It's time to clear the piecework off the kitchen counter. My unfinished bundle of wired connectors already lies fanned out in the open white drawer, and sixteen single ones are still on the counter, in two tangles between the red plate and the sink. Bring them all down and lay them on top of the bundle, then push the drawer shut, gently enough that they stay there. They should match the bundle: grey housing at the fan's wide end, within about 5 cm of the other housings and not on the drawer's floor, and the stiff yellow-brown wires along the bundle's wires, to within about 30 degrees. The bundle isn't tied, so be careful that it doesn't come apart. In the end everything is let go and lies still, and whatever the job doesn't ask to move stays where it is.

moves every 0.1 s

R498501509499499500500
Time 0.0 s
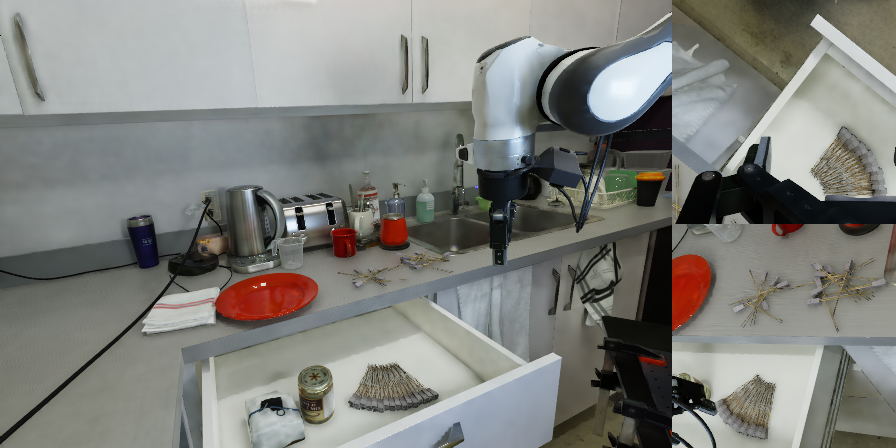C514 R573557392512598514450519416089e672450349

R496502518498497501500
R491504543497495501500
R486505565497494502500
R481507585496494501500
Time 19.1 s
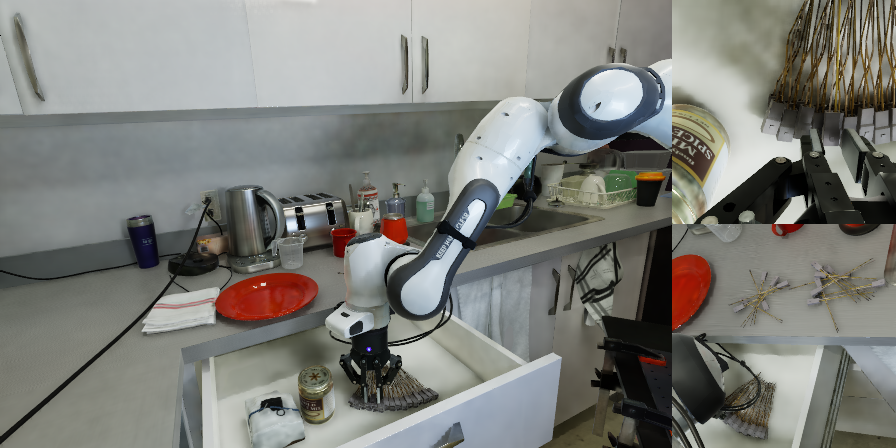C514 R509634394498600492599501488022e603496390

R502456499500502499500
R505438498499505498500
R510419497499513497500
R514407498498519496500
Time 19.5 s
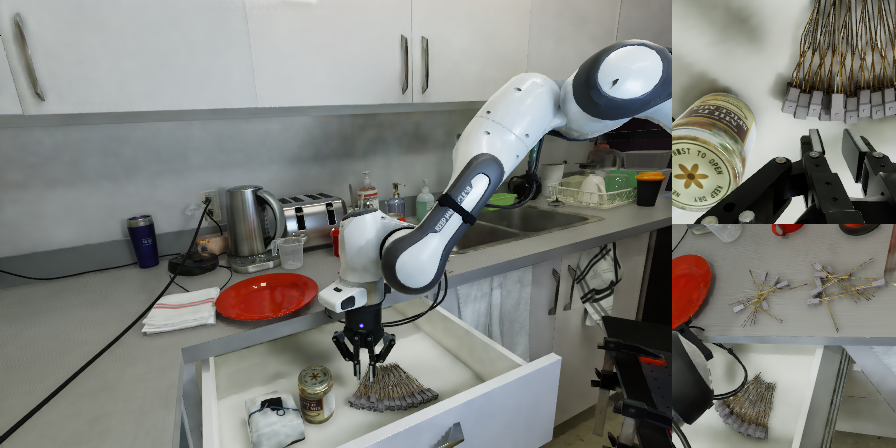C514 R506618396497600494598502481022e607489388

R521404505498525496512
R526405512498528495512
R533415526498530495518
R538425538498531495509
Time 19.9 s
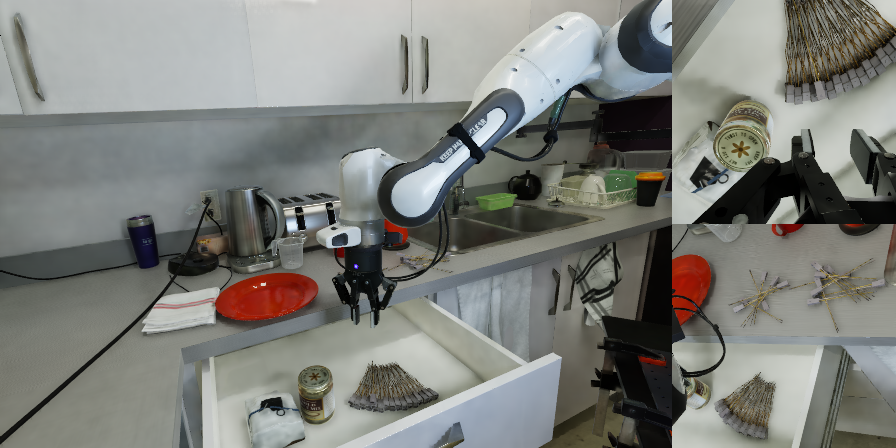C514 R509590402497600496589500455038e617475384

R543442552498533496517
R546455561498534496509
R548471567498535496517
R548481569498535497509
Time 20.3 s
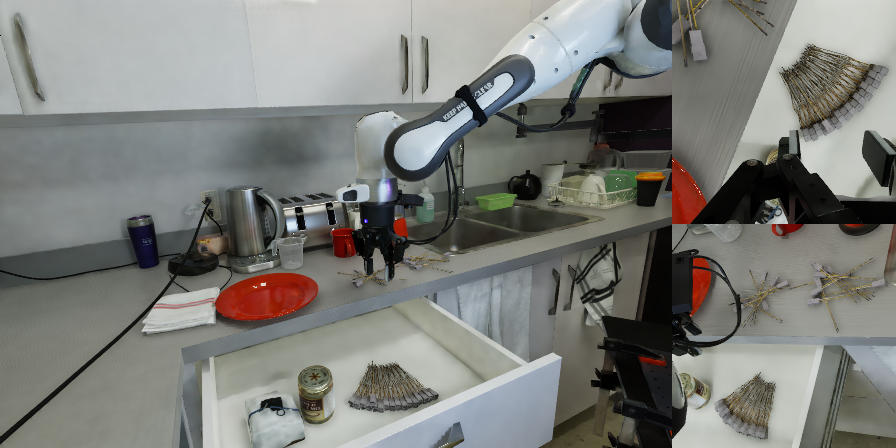C514 R520576424498600498569500428055e626468384

R547489569497536497516
R546493568497536498509
R544494568497535498516
R541493569497535499509
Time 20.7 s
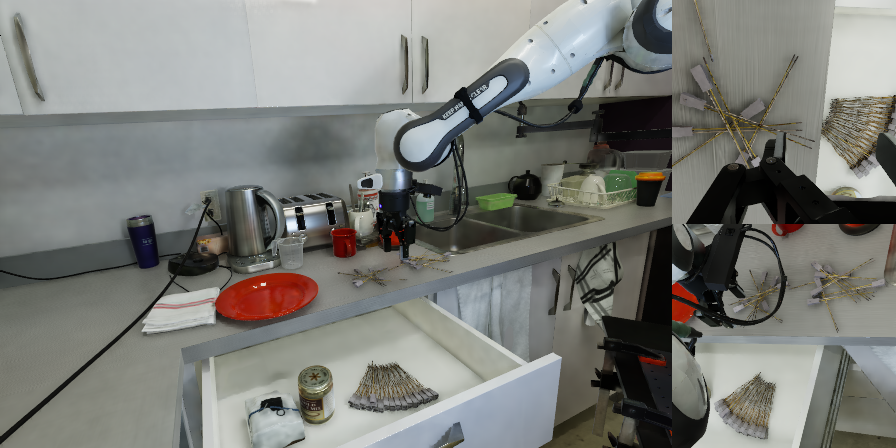C514 R534574449499600501539501408072e630467388

R538491570497534499516
R535491571497534499509
R531494569497532500511
R527498567497531500500
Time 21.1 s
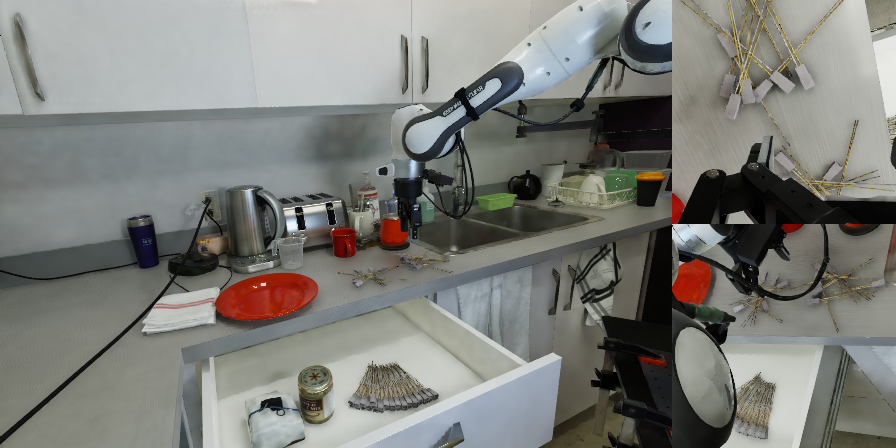C514 R548570472500600503506503400087e632468393

R520501557496529501500
R515502549496528501500
R508503535496521501500
R503503525496516501500
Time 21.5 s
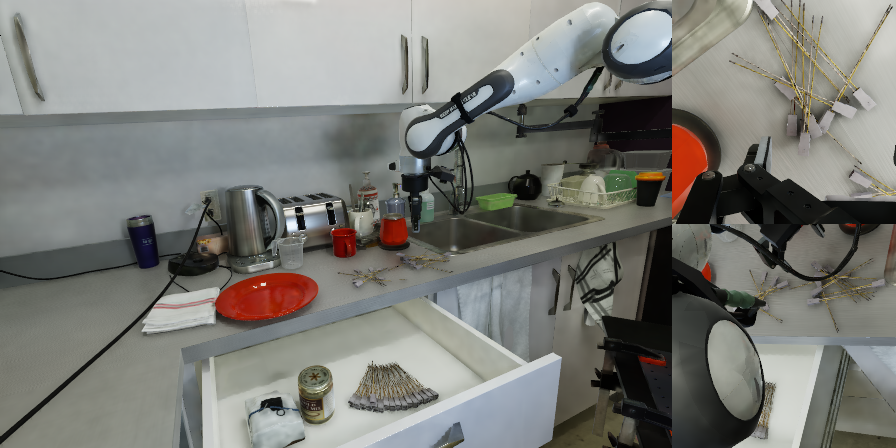C514 R555569487500600504480504402088e632471398

R498503512496509501500
R495503504495505501500
R495504500495503501500
R495503498495502501500
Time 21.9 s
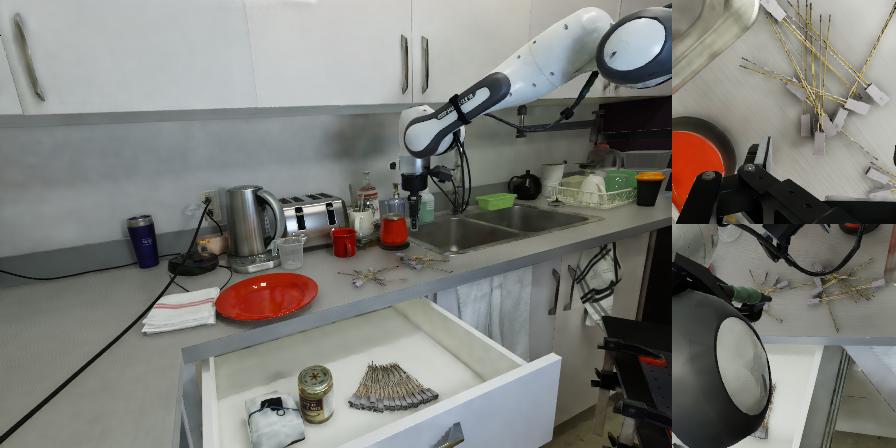C514 R555569490500600504475504403088e632473400

R496504498496501500500
R496504498496501500500
R496503499496501501500
R497503500
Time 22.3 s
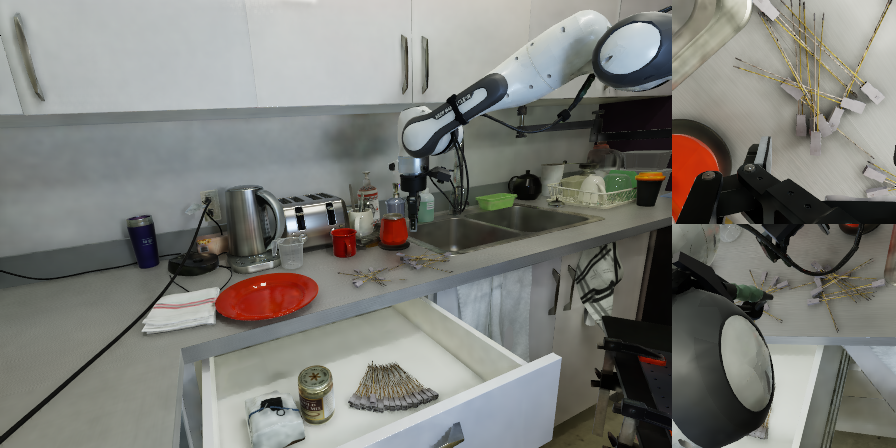C514 R554570489500600501473501404088e631474401

R498501501
hold
hold
hold
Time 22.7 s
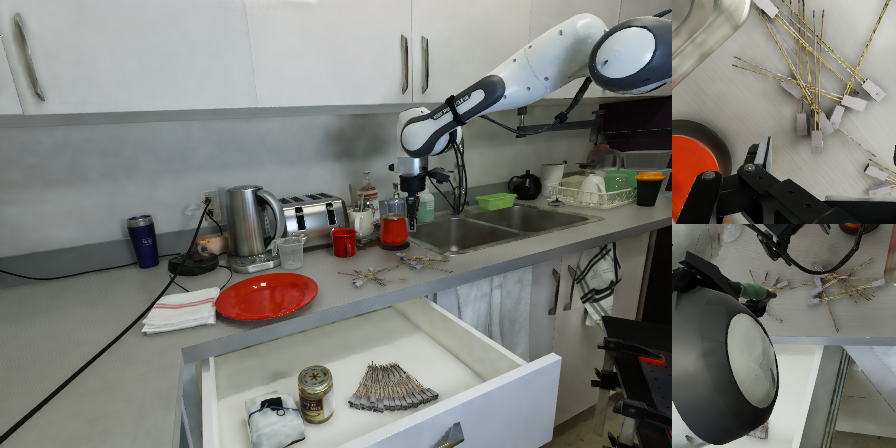C514 R554570490500600500472500404088e630475402

hold
hold
hold
hold
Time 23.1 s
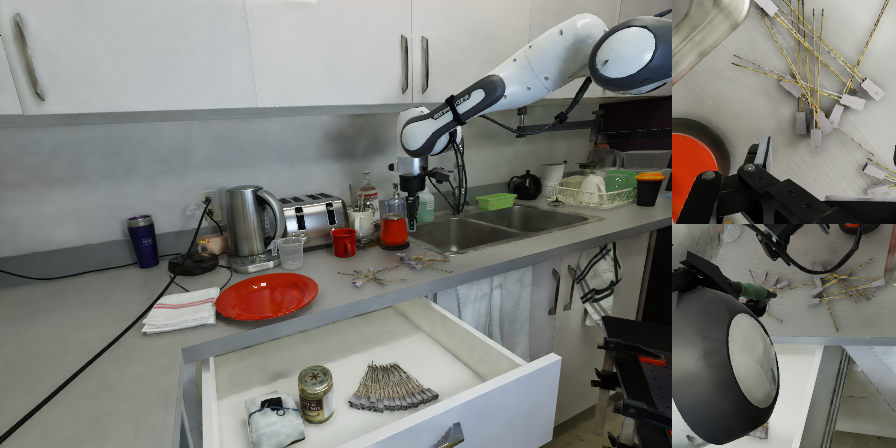C514 R553570490500600500473499404088e631475402

hold
hold
hold
R495504500500500499473
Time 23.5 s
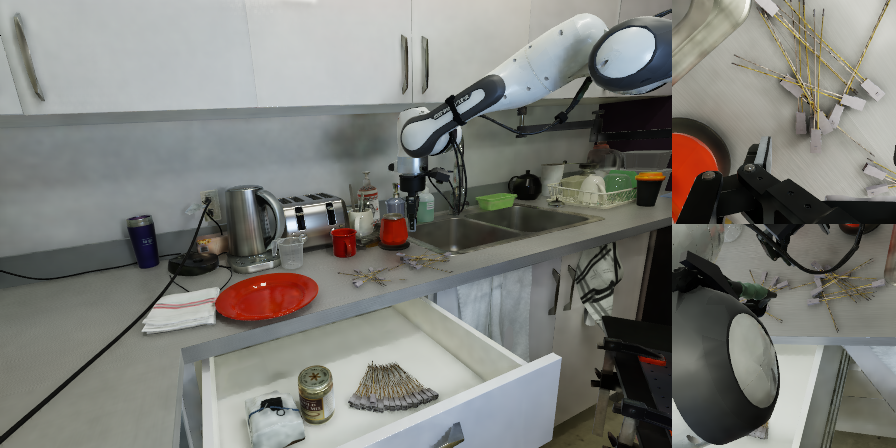C514 R554570490500600500473499404087e630475402

R489509502500500499473
R477521506501500499460
R467533510501500499460
R469542511501501499468
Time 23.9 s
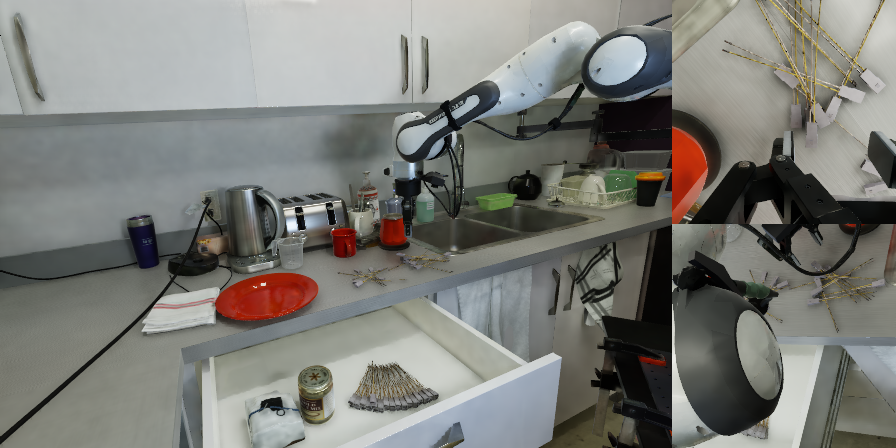C514 R549574489500600498475498403054e628479404

R473546512502501499477
R482538512502502499486
R487528512503502500495
R491515511504502500500
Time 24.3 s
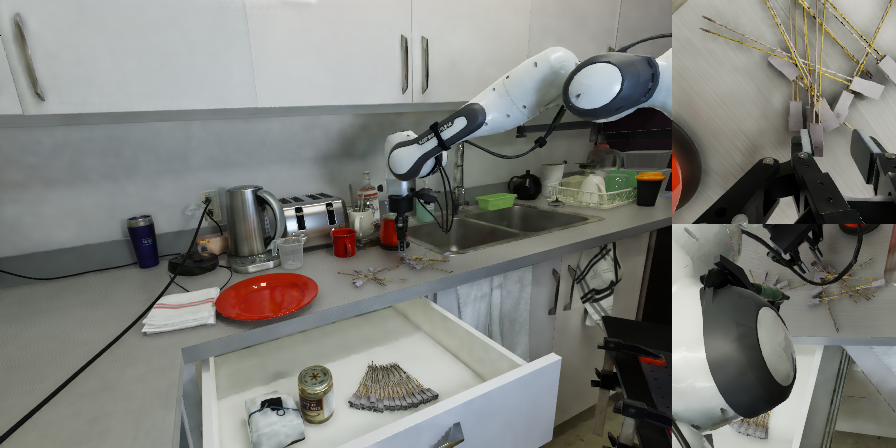C514 R545586490501600497476497403035e624486407

R492506509504502501500
R493502508504502500500
R494501508504502500500
R494501507503502500500
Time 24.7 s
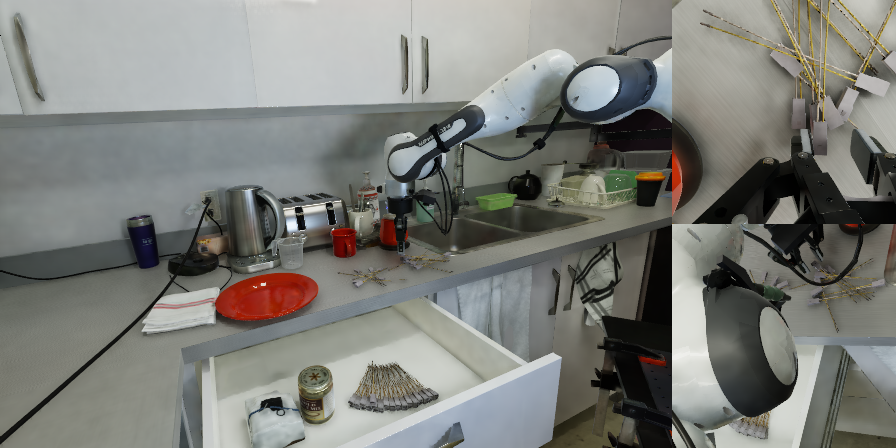C514 R545586491500600497475497403035e623487408

R495502506503502500500
R496503506503502500500
R497503505
R499502503
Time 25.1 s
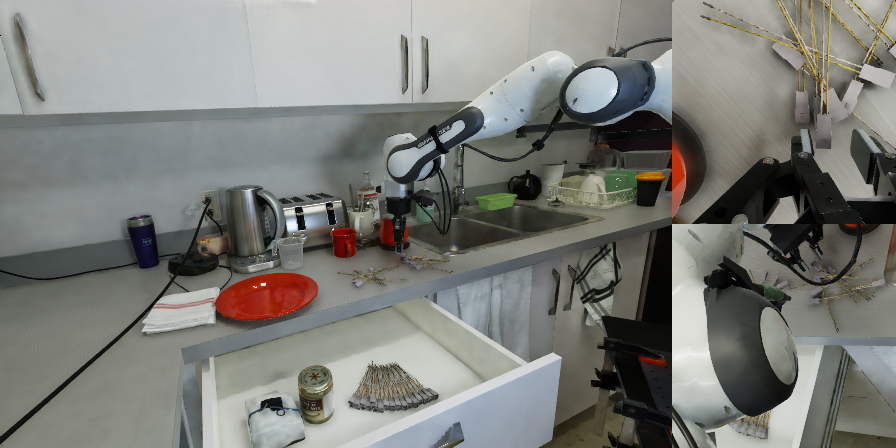C514 R543587491499600499474499404035e623487408

R500501502
R501500502
R502499502
R502499501
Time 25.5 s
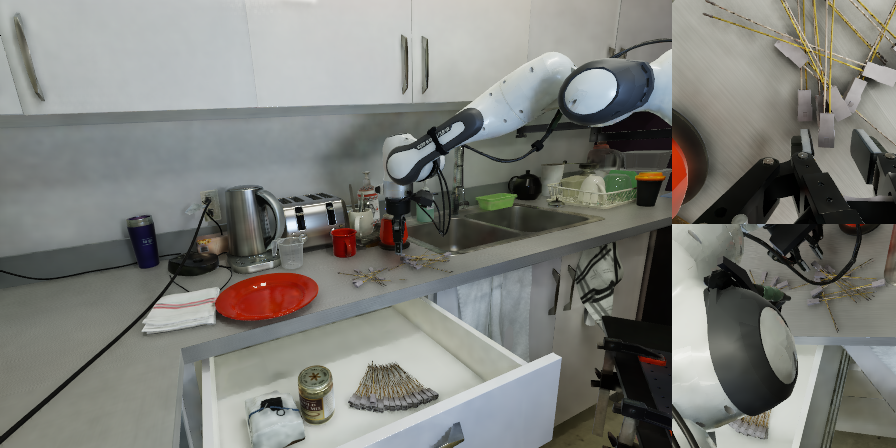C514 R543587492500600500473500404035e623488408

hold
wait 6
R502505499
R502510499
R502512499
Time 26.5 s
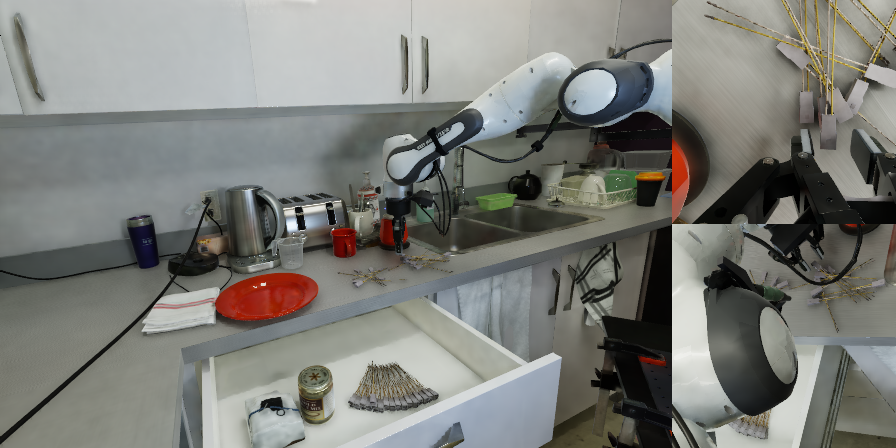C514 R543588492500600500473500404035e622488408

R501512499
R501509499
R501505499
R501503499
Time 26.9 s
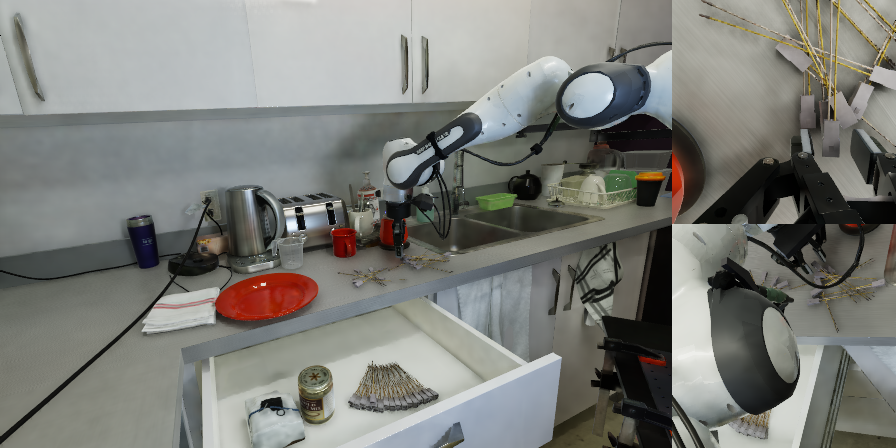C514 R543590492500600500473500404035e622489408

hold
R501502499500499500488
R501501498500499500488
R500501499500499500475
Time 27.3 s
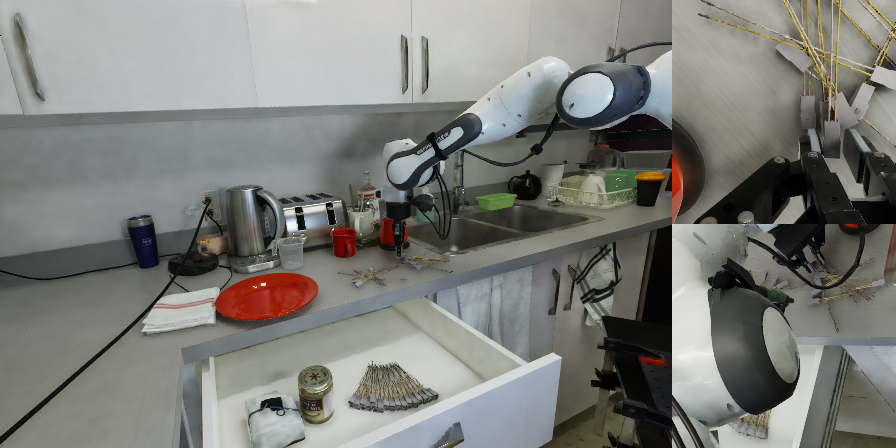C514 R543590492500600500473500404023e622489408

R500500499500499500484
R500499499500500500477
R500499499500500500485
R500494499500500500488
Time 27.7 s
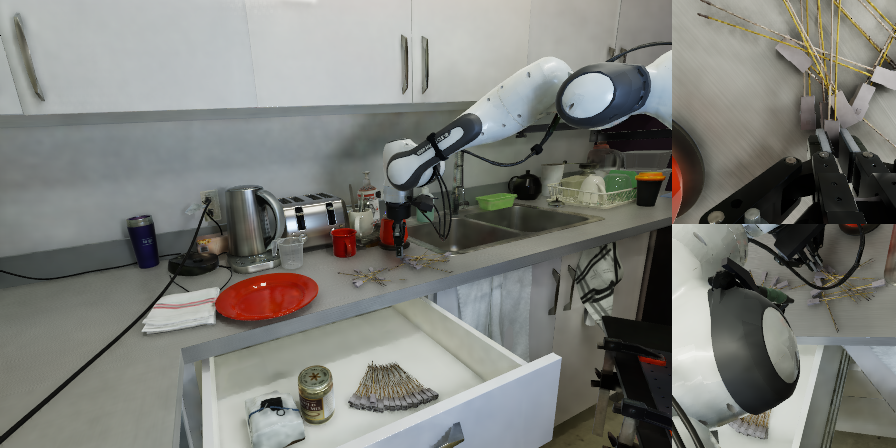C514 R543590492500600500473500404012e622489408

R500490499500500500488
R500478499500500500488
R500467499
R501465499
R502467497
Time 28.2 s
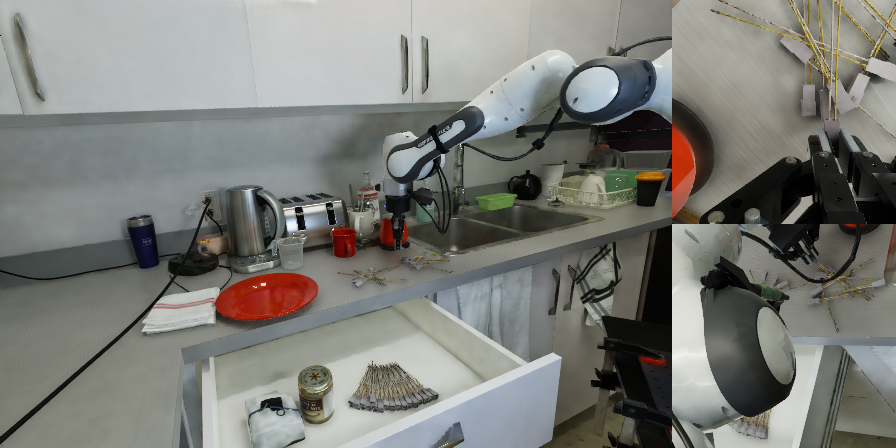C514 R543584493499600502474501404012e623487407

R503477496
R503486496
R502493497
R502495497
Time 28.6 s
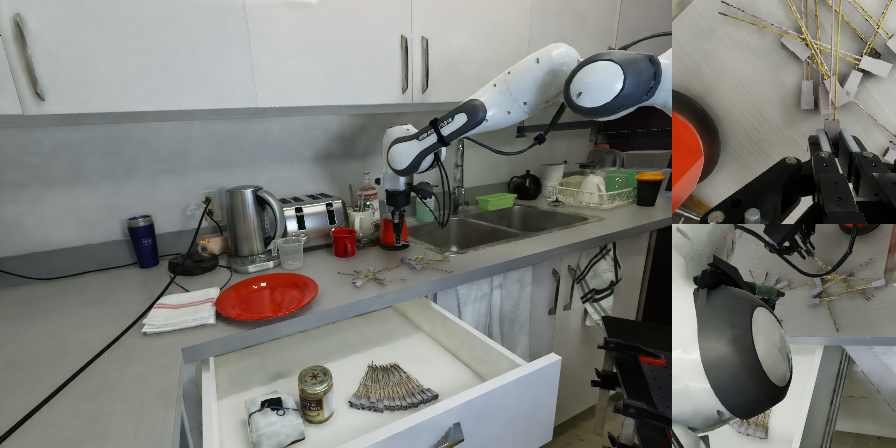C514 R543581493499600502474501404012e624485406

R502496497
R501495498
R500496499
R499498500
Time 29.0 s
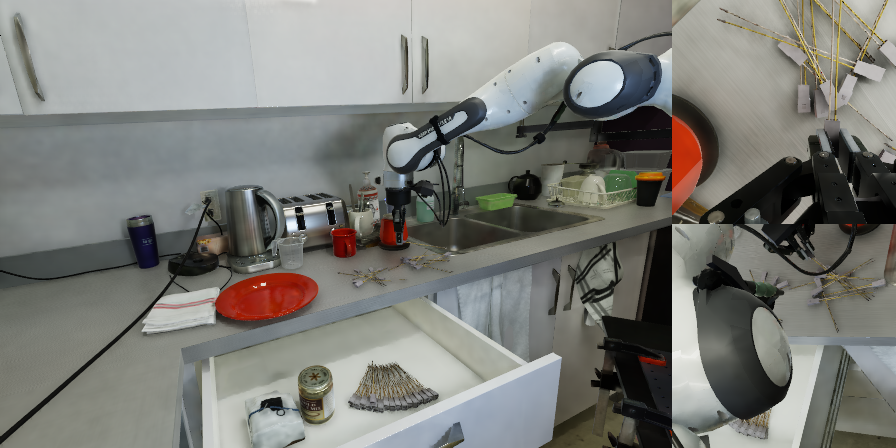C514 R544579492500600500473500404012e624485406

hold
hold
hold
hold
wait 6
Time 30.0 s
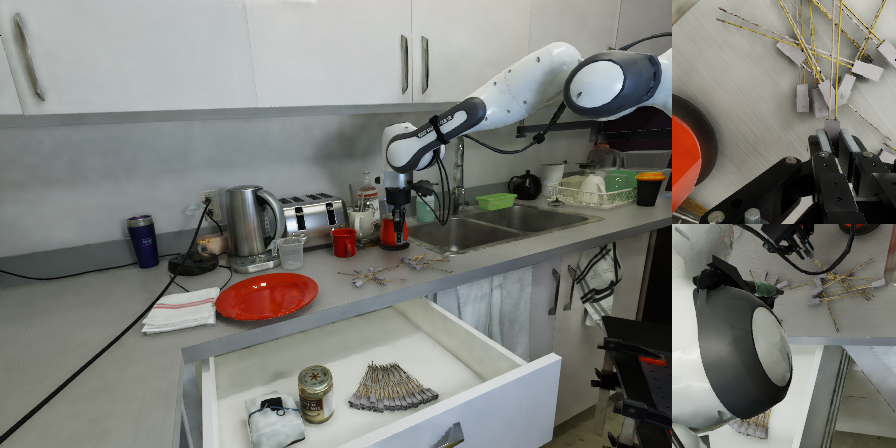C514 R543579492500600500474500404012e624485406

hold
hold
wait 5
R499500490501487500490
R498500481501474500490
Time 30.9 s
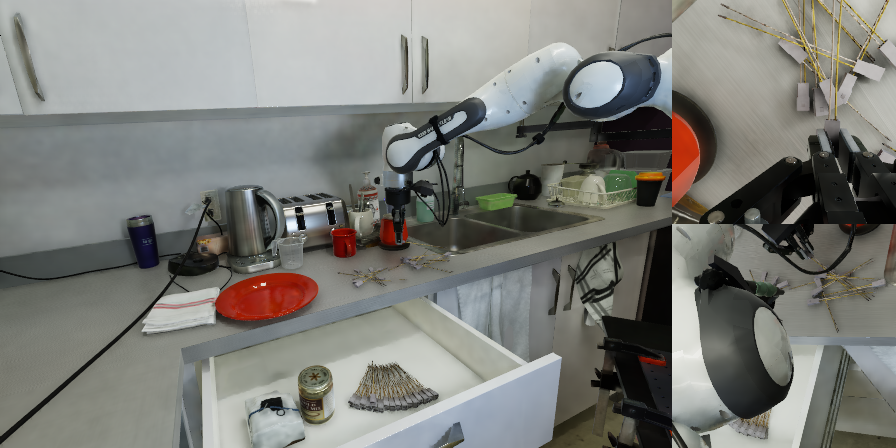C514 R543580491501600500479500402011e624485406

R496500456502460500490
R497499435502453500490
R499497413503447500490
R503493400504443499490
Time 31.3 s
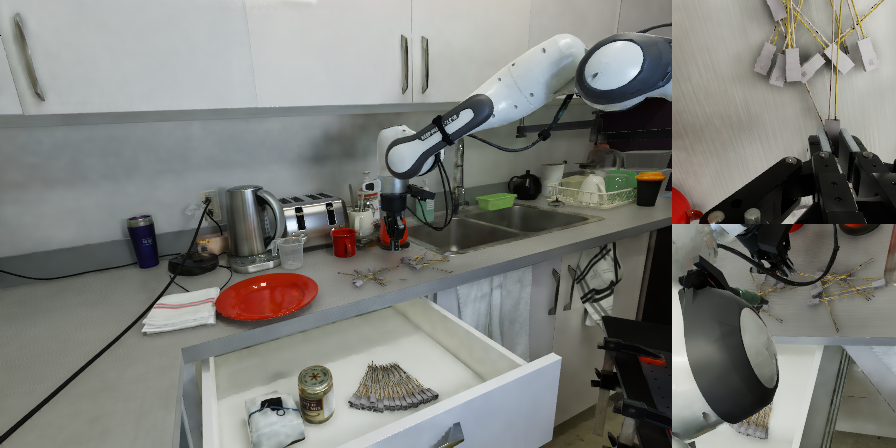C514 R537581476499600501525502403011e625480402

R508492393504440498490
R512493392505439498490
R514495393505439498490
R515496395506439497490
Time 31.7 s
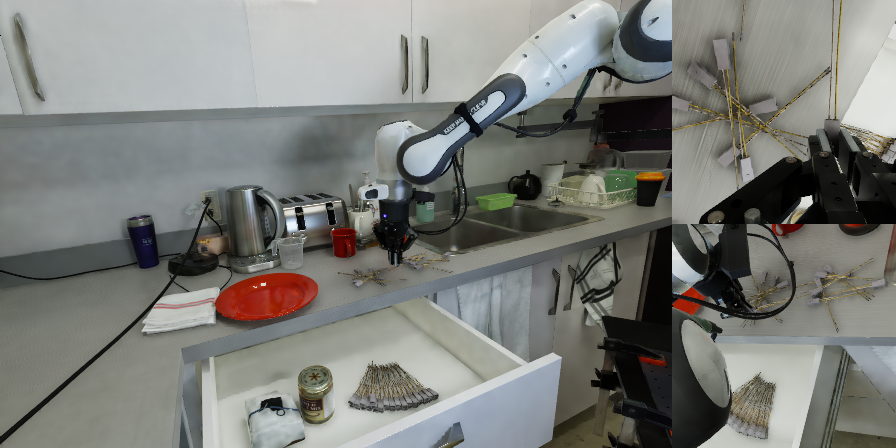C514 R533580446499600504577503436011e630468391

R515498397506441497490
R514498399506443497490
R514505402505446497490
R513512406505450497490
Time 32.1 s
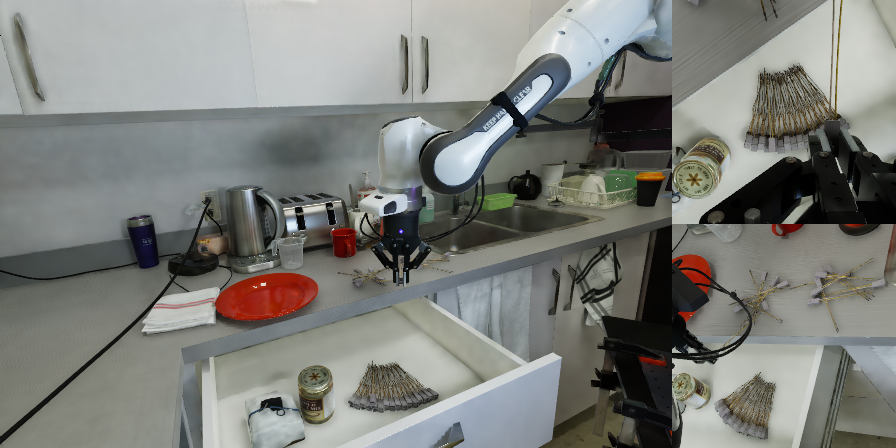C514 R530580415499600507599502488011e633462381

R514536424504463497490
R514557440504476498490
R515578466502487499490
R513594484500494500490
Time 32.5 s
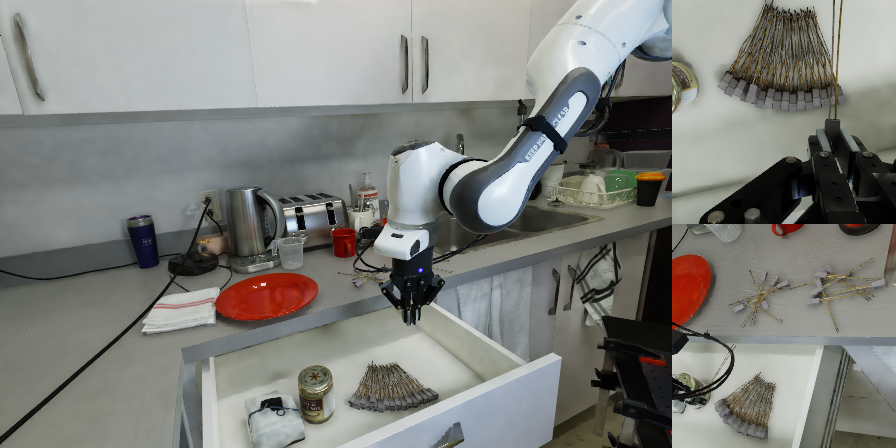C514 R532594397499599511599499516011e629464379

R510598496
R508596500
R505582499
R501567498
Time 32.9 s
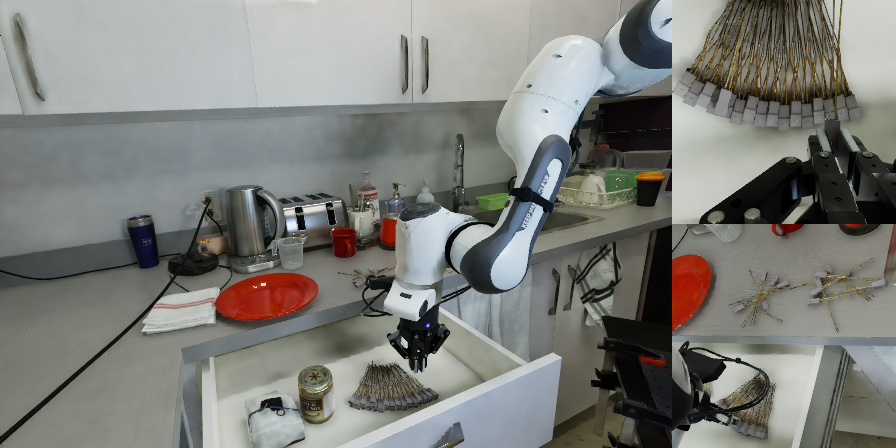C514 R535621396500600509599499517011e618475386

R498547498
R497532499
R498520500
R500514500
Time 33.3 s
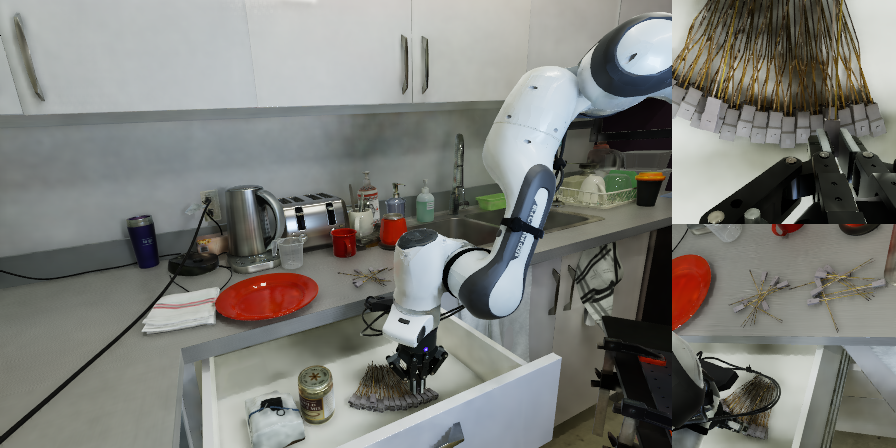C514 R533632396500600509599499517011e612482388

R502510500
R503508500
R503506499
R503504499
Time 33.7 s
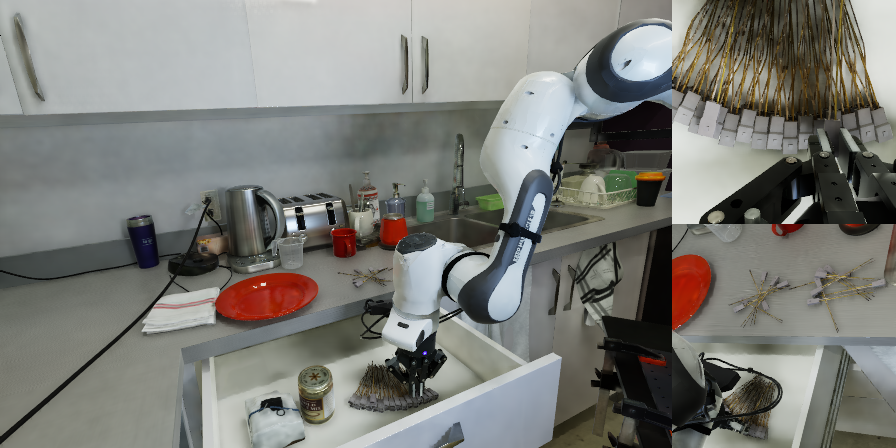C514 R533633396500600509599499517011e611483388

R503503499
R504502499
R504502499
R505502498
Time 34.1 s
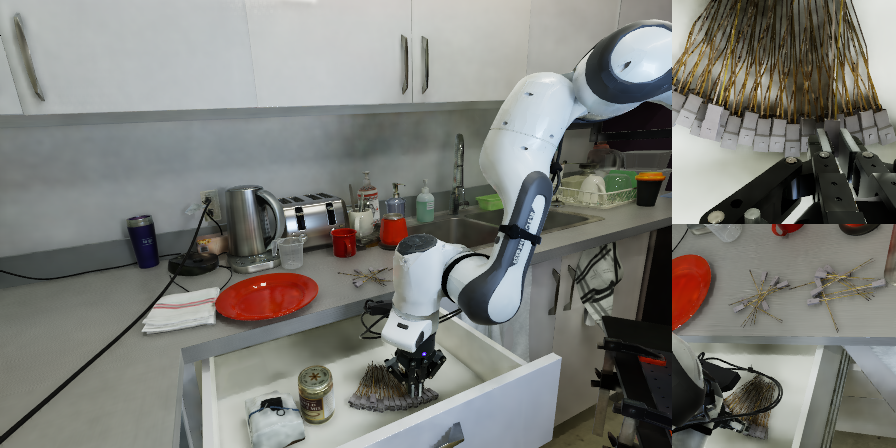C514 R533634397499600510599500516011e610484388

R505501498
R505500498
R504499499
R503498500
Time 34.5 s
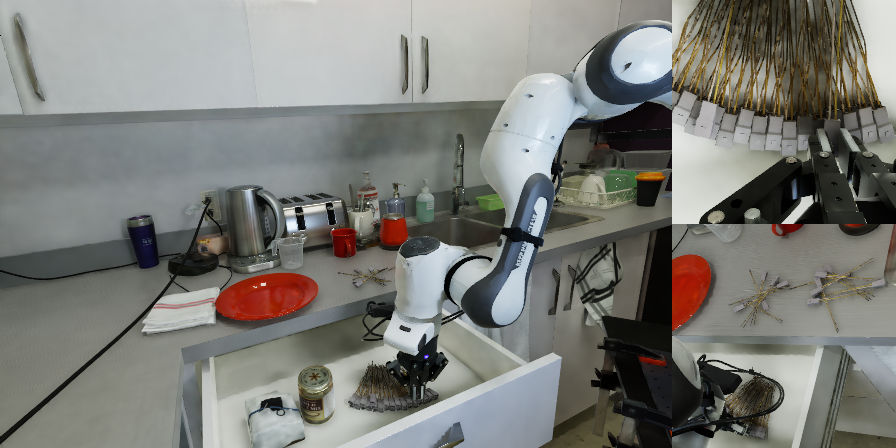C514 R534635396499600510599500516011e610484387

R502497500
R502497500
R501497500
R501496501501500500514
R501496501501500500511
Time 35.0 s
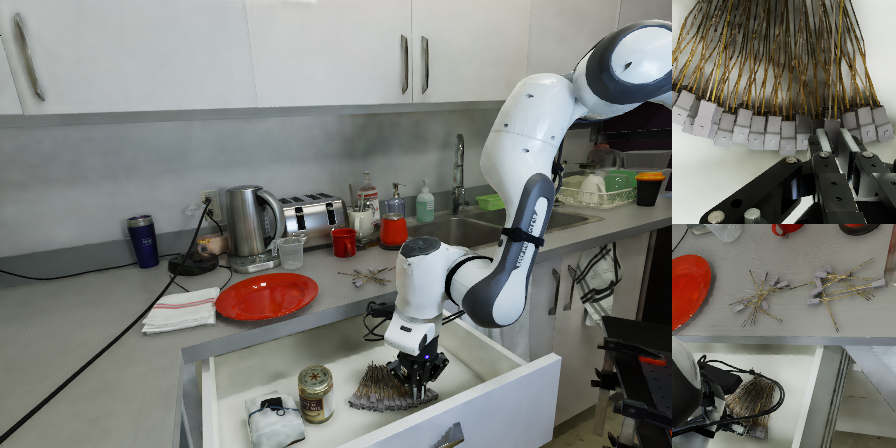C514 R534635396499600510599500516015e610484387

R501495501501500500511
R501494500
R501487500
R501480500
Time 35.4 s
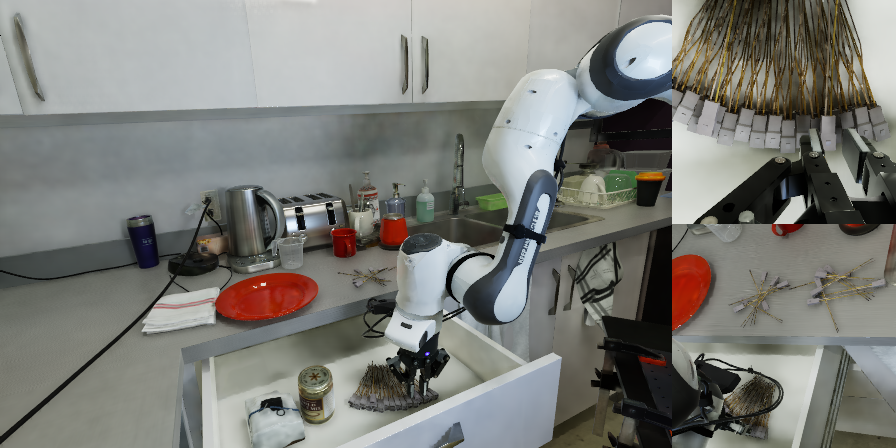C514 R534633396498599511599501516023e611482387

R501460499499503500500
R503442498498506499500
R505423500497510499508
R507410502497513498508
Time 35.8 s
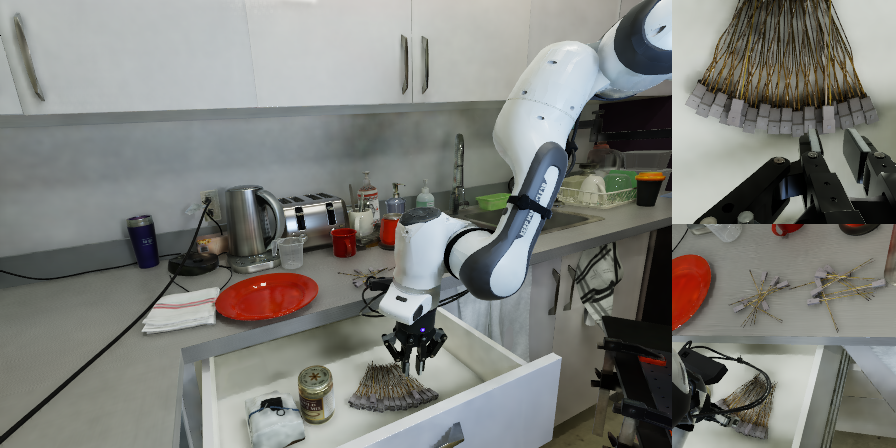C514 R531617397496599510600503509027e618474384

R508406510497515498516
R508406517497516498509
R506416532496516499518
R503425543495517499510
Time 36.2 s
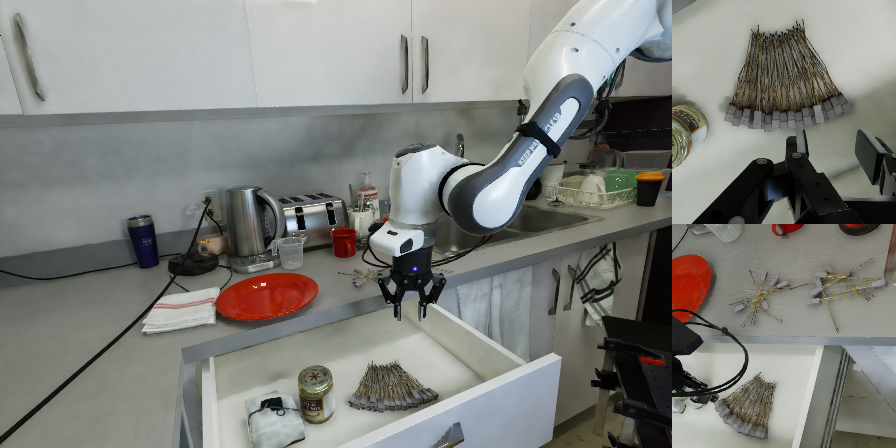C514 R532590405497599511599504490046e631462379

R497441559494518499519
R491454568493518499510
R486470576492518499519
R482483581491518499511
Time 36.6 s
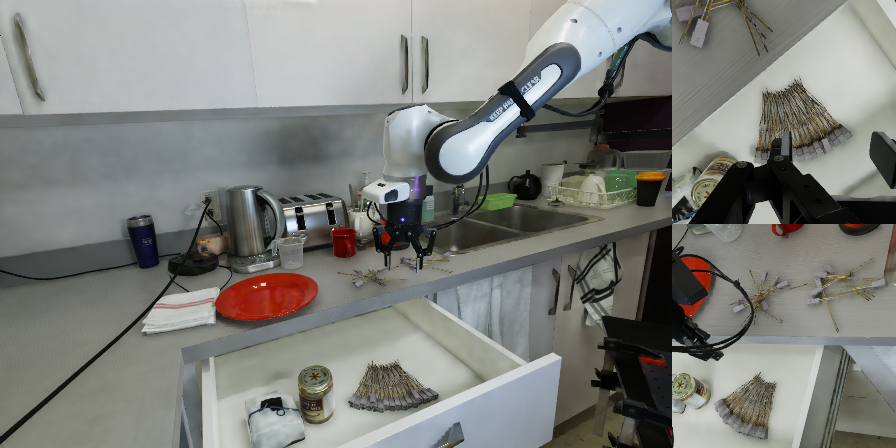C514 R533573426498599511595505470064e636461380

R478493583490518500520
R474501585490519500512
R472504582490519500518
R471505579491519500511
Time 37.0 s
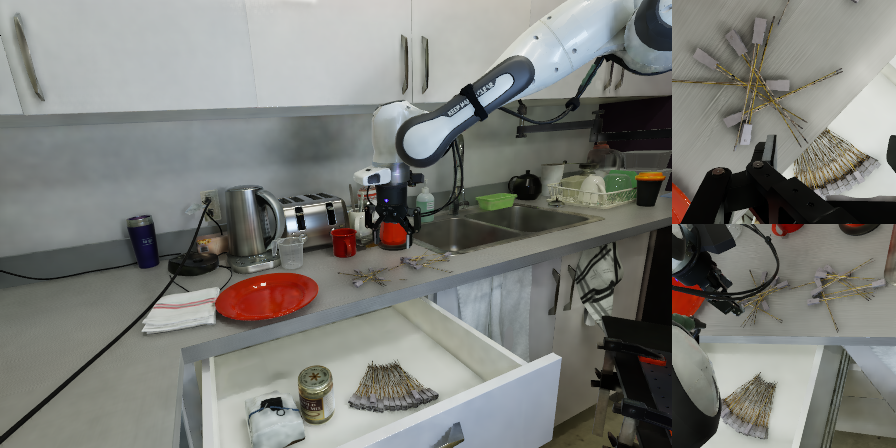C514 R531569453500600508588504452084e631468391

R472505566491518501508
R473505556491517501500
R477506540491513501500
R479506529492510501500
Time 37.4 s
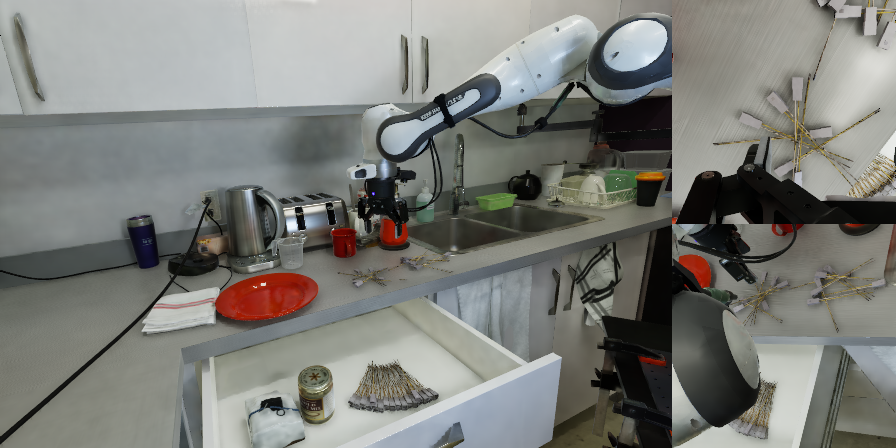C514 R527568470501600506579503438089e624478400

R482507515493506501500
R485507506494503501500
R488507500494502501500
R490506497494501501500
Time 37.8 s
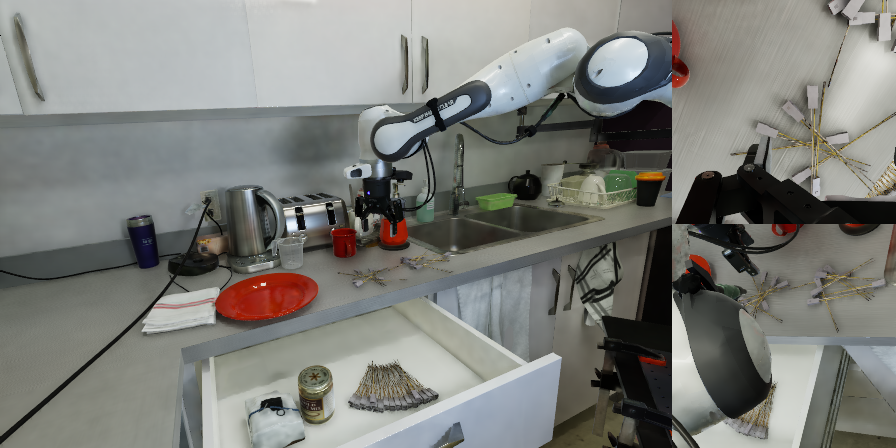C514 R526569474501600505576503435089e622483402

R491506496494500501500
R492506496494500501500
R492505499496500501500
R492501502
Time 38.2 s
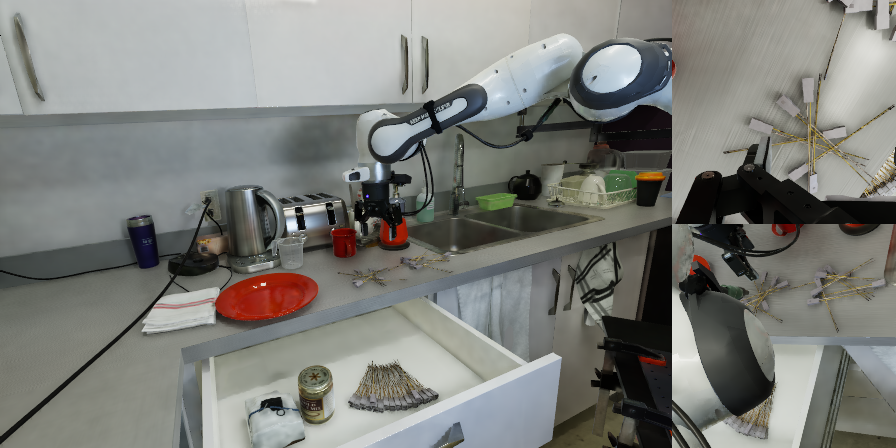C514 R525571472501600500575499434089e621485403

R494497504
R496494503
R499494502
R500496500
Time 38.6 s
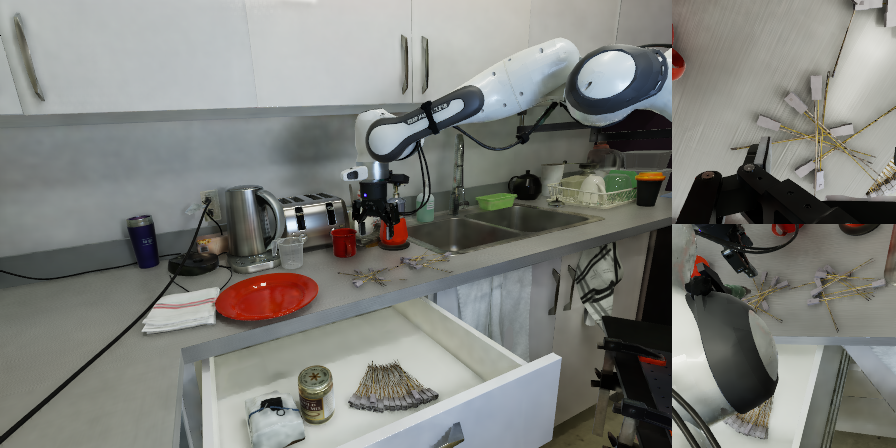C514 R523570473500600500576500435089e620486404

R501498499
R502500499
R502500499
R502500499
R502500499
R502500499
R502500499
R502500499
R502500499
R502500499
R497505493500500500470
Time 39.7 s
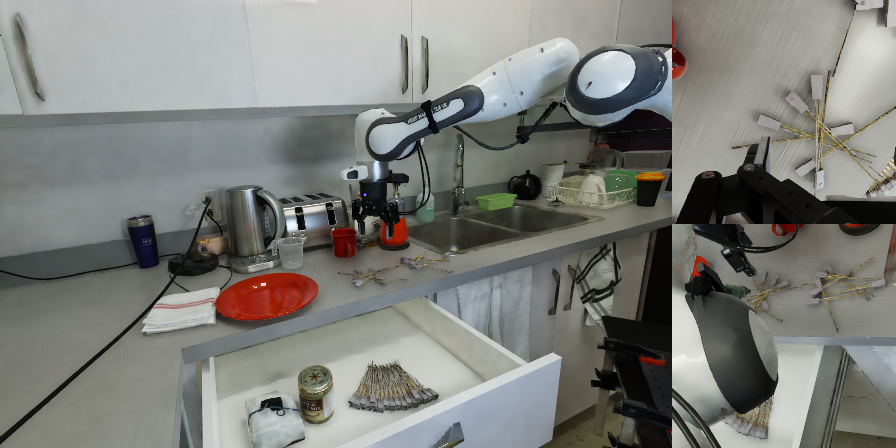C514 R523570473500600500576500435087e620487404

R492510488500500500470
R481523476500500500460
R472534468501500500460
R471543472502501501462
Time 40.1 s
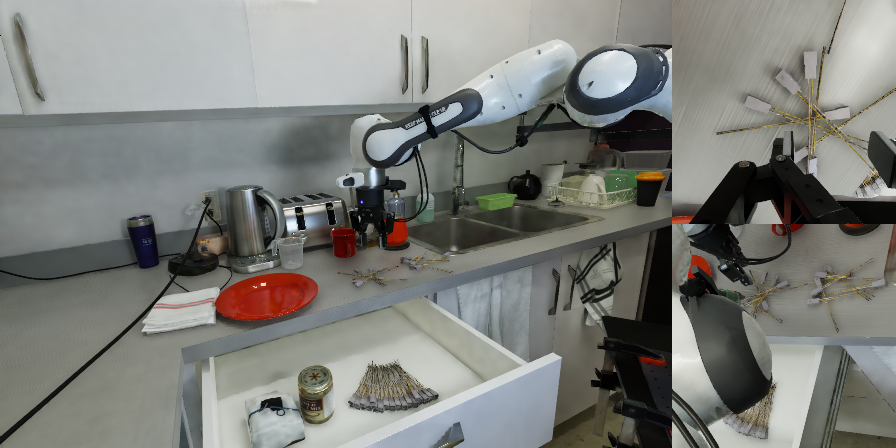C514 R519576465501600498577498437054e618487403

R475549481502501501471
R485542495503502501480
R492533505503502501489
R495519510504502501500
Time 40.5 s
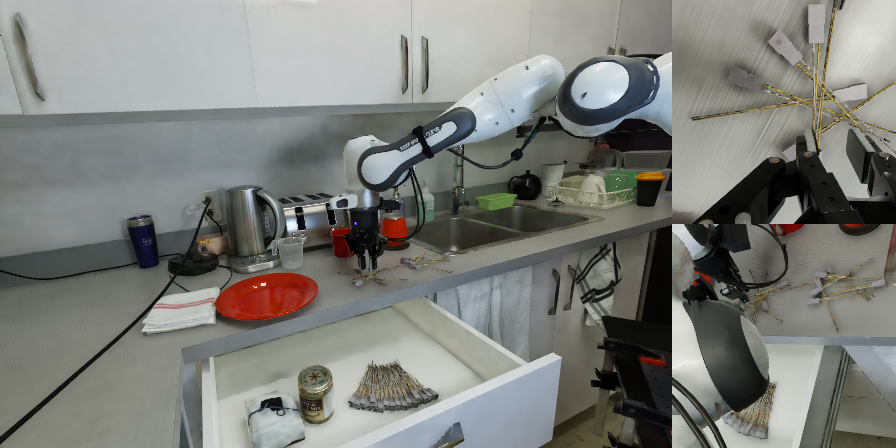C514 R515587459501600496578497437029e615491402

R496509511504502501500
R496504511504502501500
R496502510504502501500
R496502510504502501500
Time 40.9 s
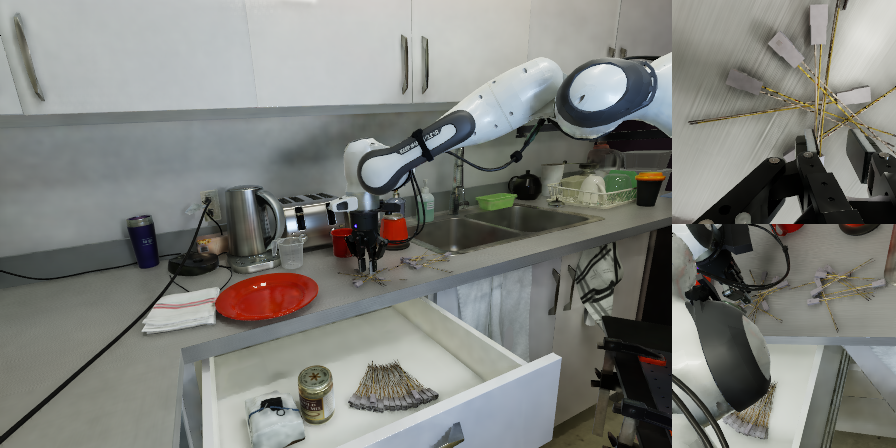C514 R515588459501600497578497437029e615492403

R496502510504502501500
R497503508503502501500
R497503505
R498503503
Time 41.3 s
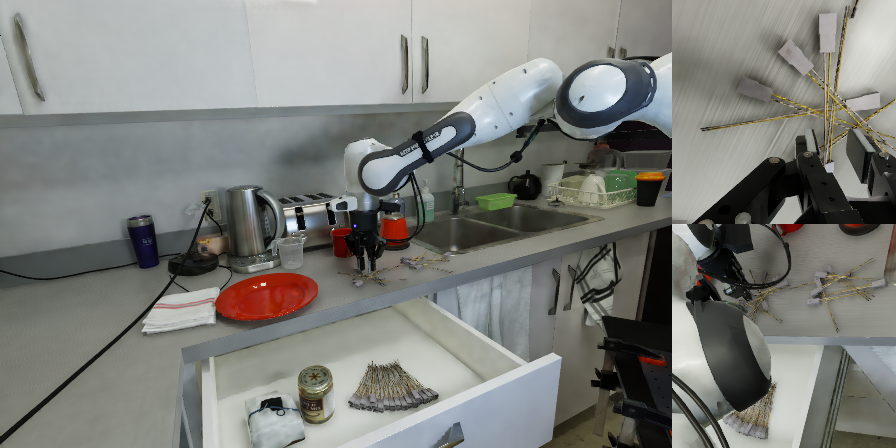C514 R515589461500600499576500436029e614492403

R499502501
hold
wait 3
R499504499
R499509498
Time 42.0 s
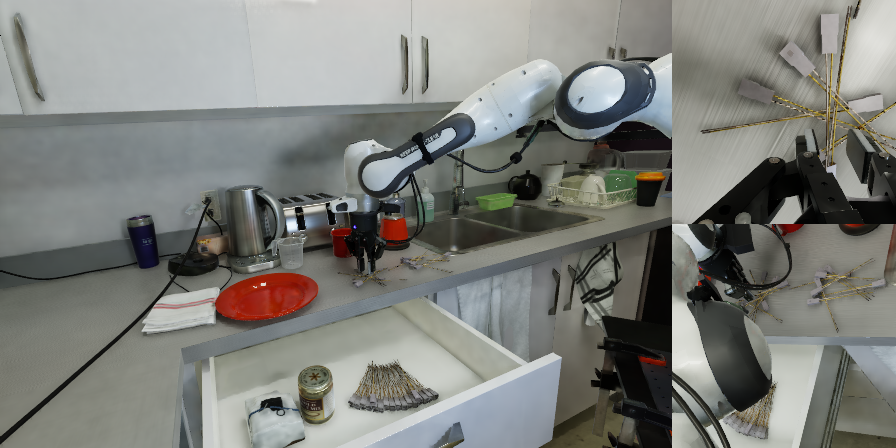C514 R514589462500600500576500435029e614492403

R499511498
R500511498
R501508499
R501504499
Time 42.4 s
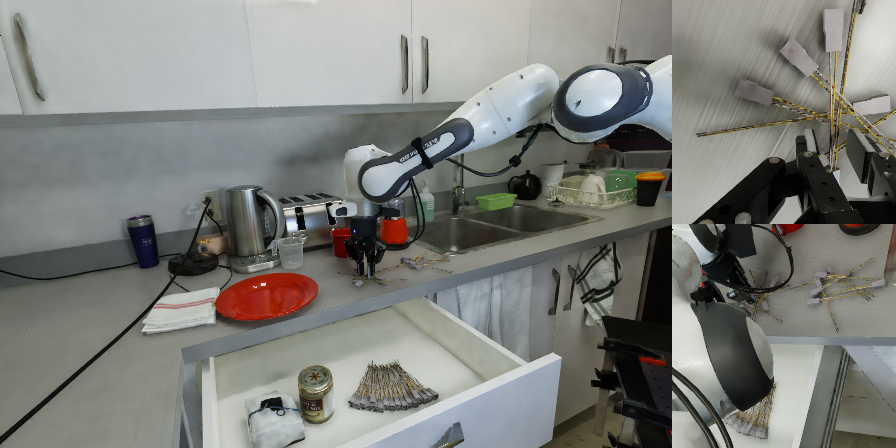C514 R514592461500600499576500435029e614493403

R501502499
R502500499
R502500499500500500488
R502500500500500500488
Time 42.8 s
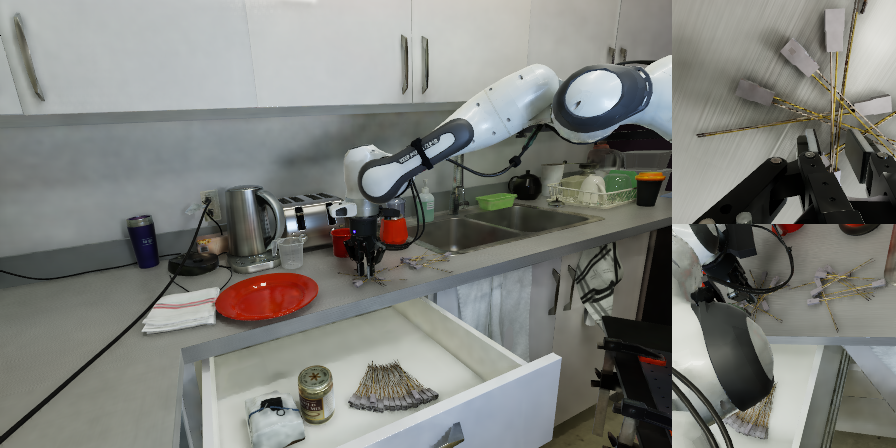C514 R514592461500600500576500435022e614494403

R502500500500500500475
R502500499500500500484
R502500499500500500483
R502499499500500500491
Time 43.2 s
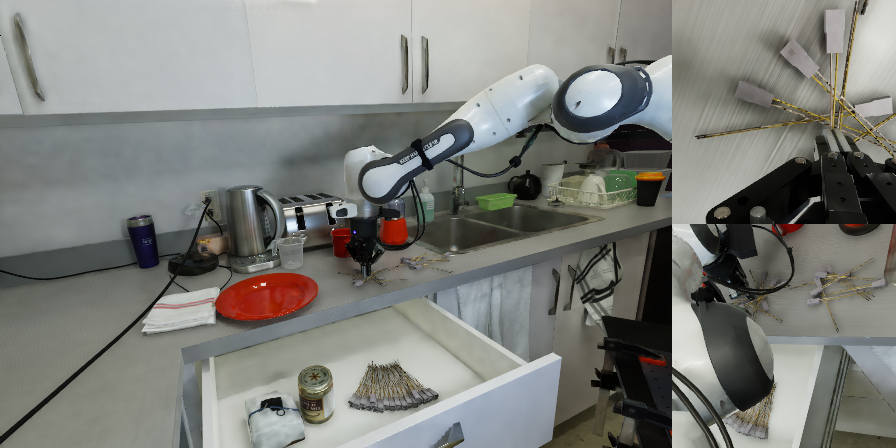C514 R514593462500600500576500435002e614493403

R502496500
R502492500
R502484500
R502476499
R503467499
